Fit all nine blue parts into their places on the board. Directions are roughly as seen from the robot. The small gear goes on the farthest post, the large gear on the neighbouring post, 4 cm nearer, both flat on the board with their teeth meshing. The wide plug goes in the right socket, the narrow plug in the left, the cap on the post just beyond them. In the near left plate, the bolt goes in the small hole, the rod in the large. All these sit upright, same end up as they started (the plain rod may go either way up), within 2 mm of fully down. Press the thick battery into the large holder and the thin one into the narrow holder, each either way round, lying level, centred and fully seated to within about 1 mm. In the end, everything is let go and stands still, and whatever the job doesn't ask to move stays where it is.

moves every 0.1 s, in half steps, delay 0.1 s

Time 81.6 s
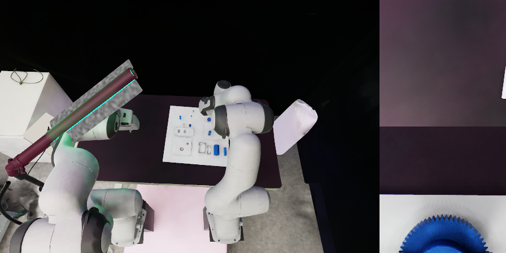C562 R552799432500600501600500493033e552670346 L426737366501600499600499503079e431650251

R416458488
R393488486
R379508487
R384504490
R399498493
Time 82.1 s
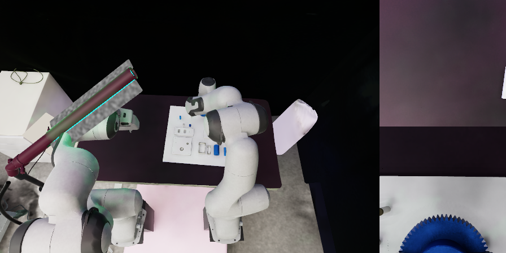C562 R528792428500600500600500494033e545666341 L426737366501600499600499503079e431650251

R407502492
R445518499
R478532502
R503524506
R501506506
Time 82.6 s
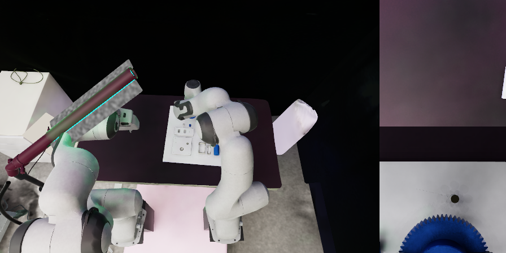C562 R512796426500600500600500493033e538668342 L426737366501600499600499503079e431650251

R496492503
R498496500
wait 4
R498506502
R499512504
R499512504
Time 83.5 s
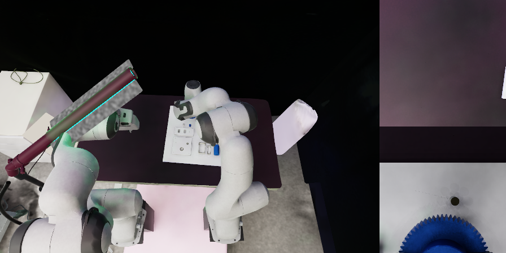C562 R512797427500600500600500493033e538669343 L426737366501600499600499503079e431650251

R498512502
R498510500
R500512500
R500510502
R500508502
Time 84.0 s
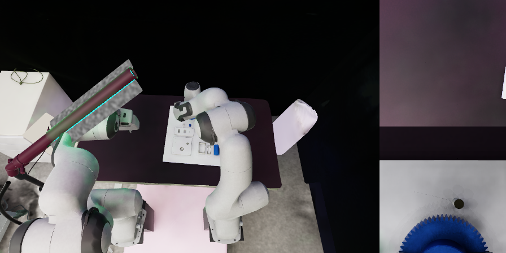C562 R511800427500600500600500493033e538671344 L426737366501600499600499503079e431650251

R500506502
R500506500
hold
R500504502
R500508502
R500514502
R500518502
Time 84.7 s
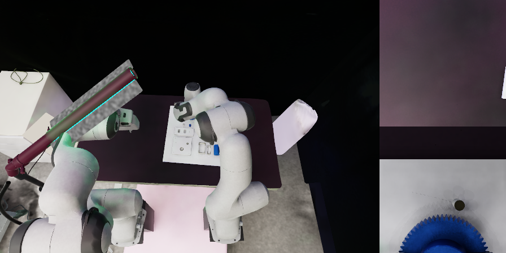C562 R511801427500600500600500493033e537672345 L426737366501600499600499503079e431650251

R500520502
R500512502
R500510500
R500508500
hold
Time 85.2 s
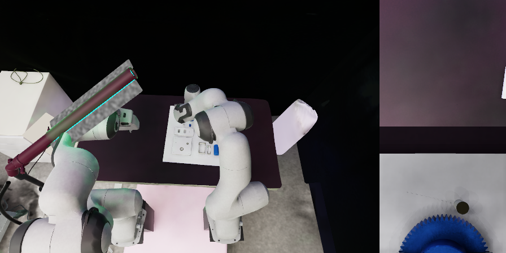C562 R511805427500600500600500493033e537674347 L426737366501600499600499503079e431650251

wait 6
R500502502500502500514
R500500502500502500509
R500498500500500500509
R500496500
R500476498
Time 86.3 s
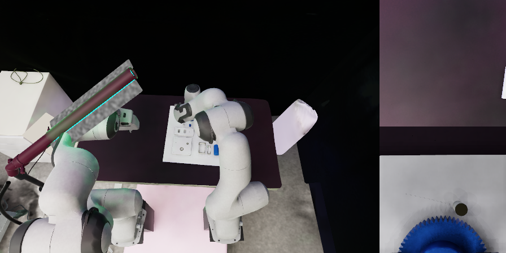C562 R511805427500600500600500493041e537673346 L426737366501600499600499503079e431650251

R500456500
R524438485
R547438470
R582466451498500500492
R597488444500500502492
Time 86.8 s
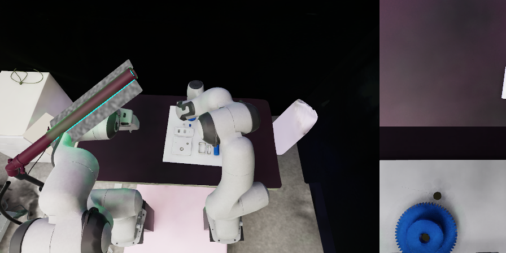C562 R518794424501600500600499493039e541666340 L426737366501600499600499503079e431650251

R592504448500500502492
R580500452
R554494465
R538494474
R516498489
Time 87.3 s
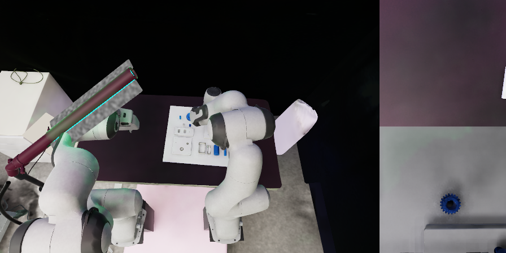C562 R538793413500600500600500493028e548659334 L426737366501600499600499503079e431650251

R503498495
hold
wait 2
R501512516
R503528534
R502544553
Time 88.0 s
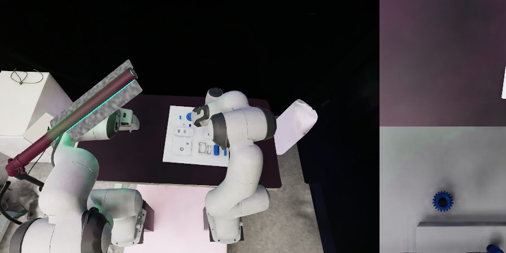C562 R539794414500600500600500493028e549660334 L426737366501600499600499503079e431650251

R503548556
R501540536
R501534516
R502518502
R502504502
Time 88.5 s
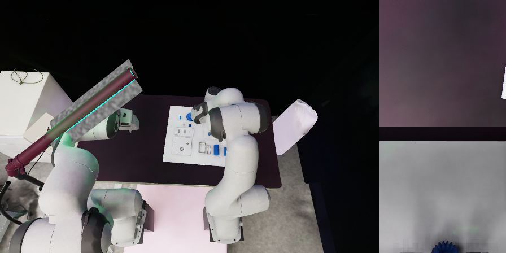C562 R539804422500600500600500493028e548669344 L426737366501600500600499503079e431650251

hold
hold
R500500500500500500472
R500500500500500500472
R500500500500500500486
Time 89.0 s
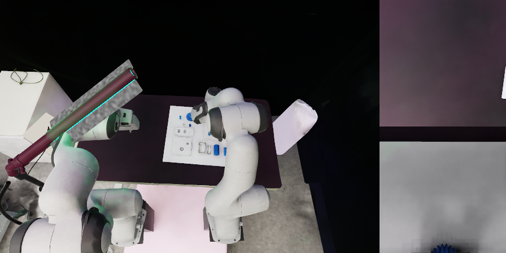C562 R539805423500600500600500493015e548669344 L426737366501600500600499503079e431650251

R500500500500500500486
R500500500500500500486
hold
R500478500
R500458500
R487428505
R473416507
R429444524
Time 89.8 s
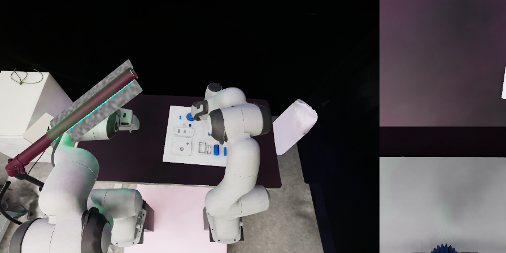C562 R538794424500600501600500493014e548665341 L426737366501600500600499503079e431650251

R401478536
R394508541
R412510540
R454514525
R480530512
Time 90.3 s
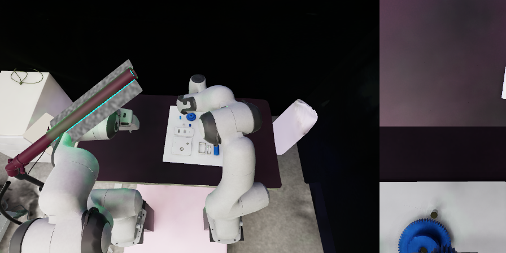C562 R516790431500600500600500493014e541667341 L426737366501600500600499503079e431650251

R500528502
R503510504
R501494504
hold
hold
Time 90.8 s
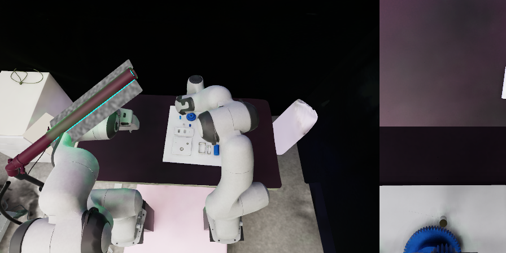C562 R515793432500600500600500493014e540669344 L426737366501600500600499503079e431650251

hold
hold
R499504506500502500490
R500506510
R500506510
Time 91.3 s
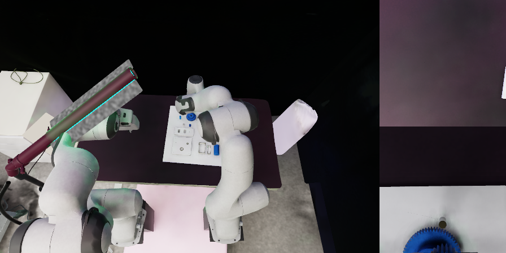C562 R515794433500600500600500492014e540670344 L426737366501600500600499503079e431650251

R500506510
R500506510
R500506508
R502506508
R502506510
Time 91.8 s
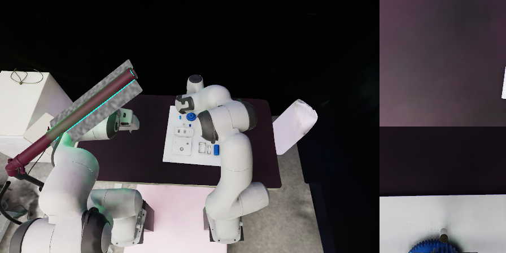C562 R515795435500600500600500492014e539672346 L426737366501600500600499503079e431650251

R502506510
R502510508
R501512504
R500510502
R500510502
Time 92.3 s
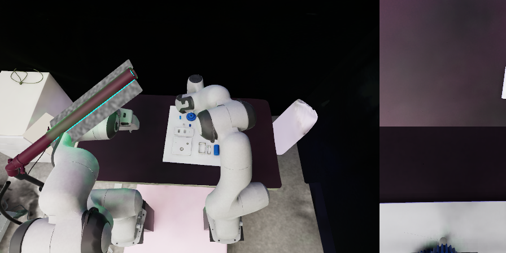C562 R515798437500600500600500492014e539674348 L426737366501600500600499503079e431650251

R500510502
R500510502
R500510502
R500506500
R500506500
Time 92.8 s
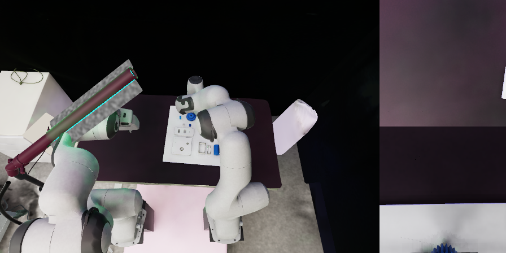C562 R515800437500600500600500492014e539675349 L426737366501600500600499503079e431650251

R500506500
R500504502
R500502502
R500506500
R500512500
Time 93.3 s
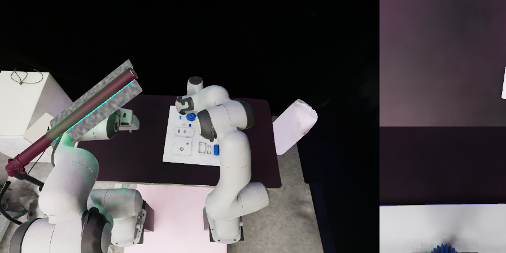C562 R515801437500600500600500492014e539676349 L426737366501600500600499503079e431650251

R500514500
R500514502
R500512500
R500512500
R500508502
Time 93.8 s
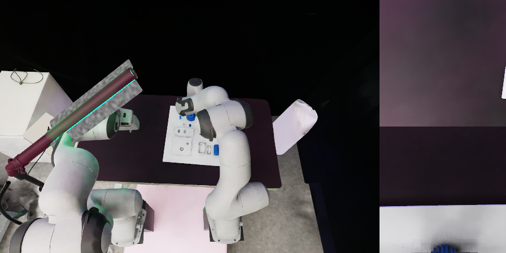C562 R515804437500600500600500492014e538678350 L426737366501600500600499503079e431650251

hold
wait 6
R500502500500500500514
R500500500500500500509
R500498500500500500509
R500494500
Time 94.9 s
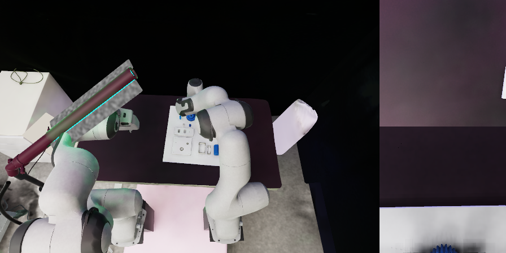C562 R515805437500600500600500492024e538678350 L426737366501600500600499503079e431650251

R500466500
R500442498
R536430477
R573442455
R610474438
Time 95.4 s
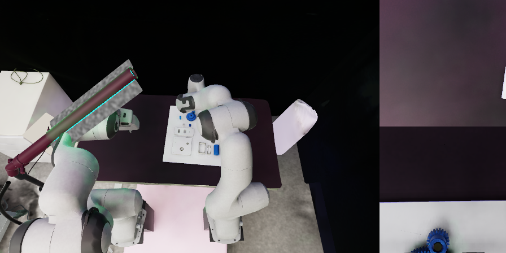C562 R519795435501600500600499492023e541672346 L426737366501600500600499503079e431650251

R616490435
R613500431
R613498431
R608494436
R602496439
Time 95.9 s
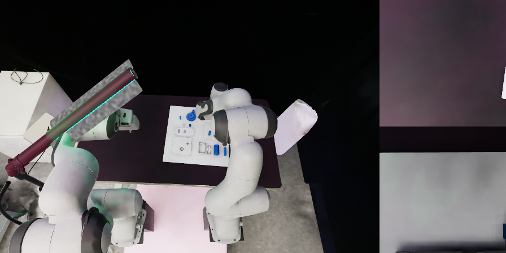C562 R549793419500600500600500492023e552661337 L426737366501600500600499503079e431650251

R573498455500498502500
R549496468
R516496487
R501496494
R496498499
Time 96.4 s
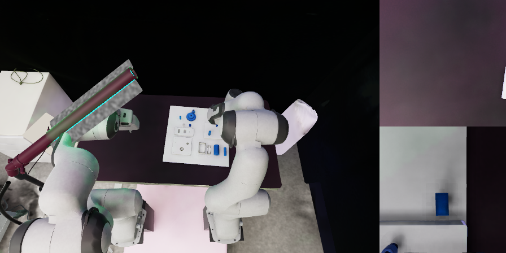C562 R564793411500600500600500492023e557658332 L426737366501600500600499503079e431650251

R498496498
hold
hold
hold
hold
hold
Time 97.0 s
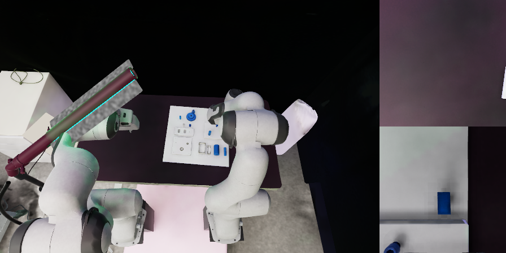C562 R563792411500600500600500492023e557658332 L426737366501600500600499503079e431650251

R501516516
R502530532500498500500
R503548548
R504552552500496500500
R503542534
R501534518
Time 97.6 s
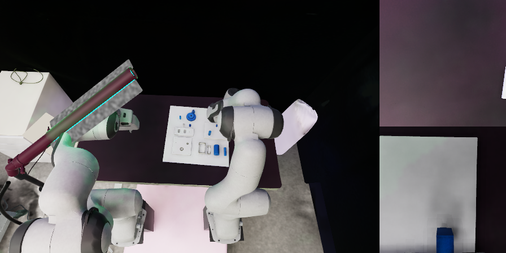C562 R564801419500600500600500495023e558665341 L426737366501600500600499503079e431650251

R500518502
R500506502
hold
hold
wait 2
R500500502500500500477
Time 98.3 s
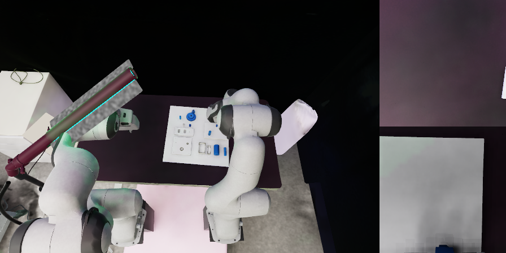C562 R564804420500600500600500495023e558668344 L426737366501600500600499503079e431650251

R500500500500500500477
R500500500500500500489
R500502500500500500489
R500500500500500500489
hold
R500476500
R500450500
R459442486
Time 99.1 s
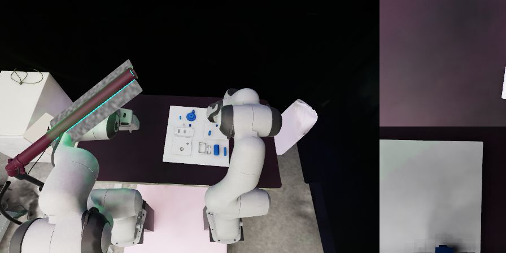C562 R564802420500600500600501495011e557667342 L426737366501600500600499503079e431650251

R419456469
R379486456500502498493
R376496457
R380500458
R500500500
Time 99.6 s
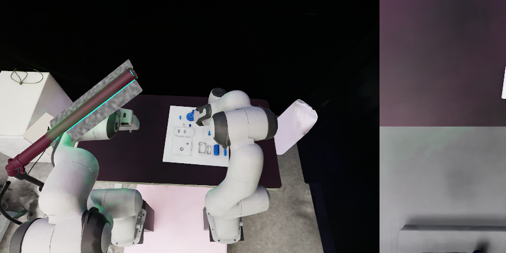C562 R540795412500600499600500494000e550660334 L426737366501600500600499503079e431650251

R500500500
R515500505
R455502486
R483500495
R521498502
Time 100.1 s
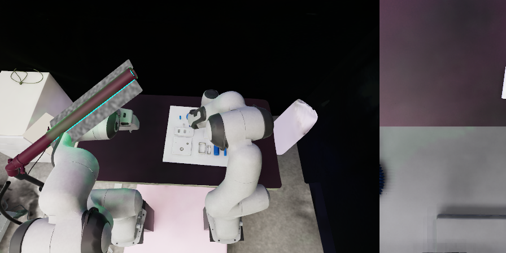C562 R535795411500600500600500494000e547659334 L426737366501600500600499503079e431650251

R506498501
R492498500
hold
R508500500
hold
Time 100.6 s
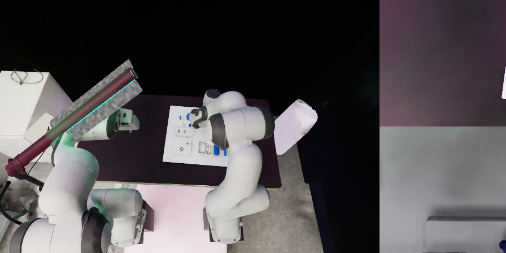C562 R537795411500600500600500494000e548659334 L426737366501600500600499503079e431650251

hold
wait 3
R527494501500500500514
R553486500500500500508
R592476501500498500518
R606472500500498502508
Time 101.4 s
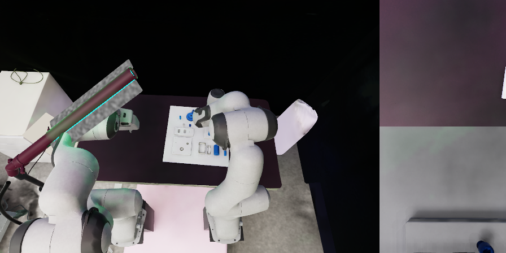C562 R544793412500600500600500494011e550658332 L426737366501600500600499503079e431650251

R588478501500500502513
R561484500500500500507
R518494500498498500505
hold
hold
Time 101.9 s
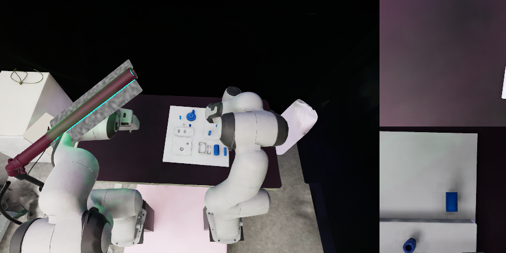C562 R560789412500600500600500495023e556656330 L426737366501600500600499503079e431650251

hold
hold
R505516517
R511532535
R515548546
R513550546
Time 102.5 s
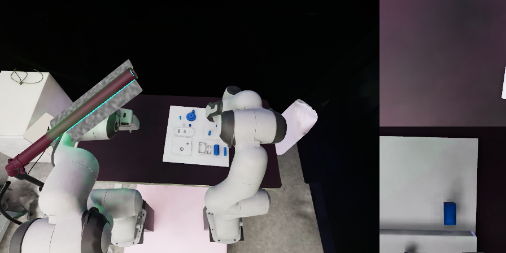C562 R562793416500600500600500495023e556659334 L426737366501600500600499503079e431650251

R508544529
R503538518
R501534504
R500530502
R500516502
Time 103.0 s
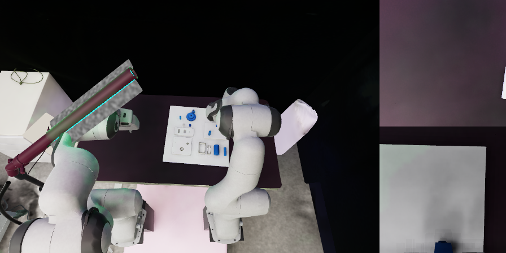C562 R563803421500600500600500495023e557667343 L426737366501600500600499503079e431650251

R500504502
R498496502
hold
R500500500502500500477
R500500500502502500477
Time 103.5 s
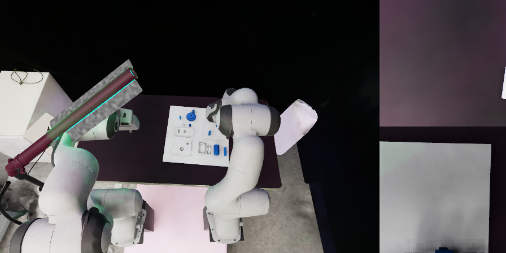C562 R563805421500600500600500495017e557668344 L426737366501600500600499503079e431650251

R500500500500500500489
R500500498500500500489
R500500500500500500489
hold
R500474500
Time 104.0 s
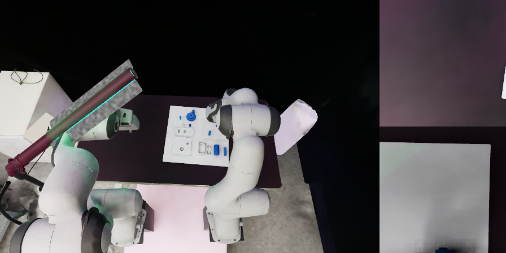C562 R563805421500600500600500495011e557667344 L426737366501600500600499503079e431650251

R500450500
R460442483
R421456469
R381486456
R377496457502502498490
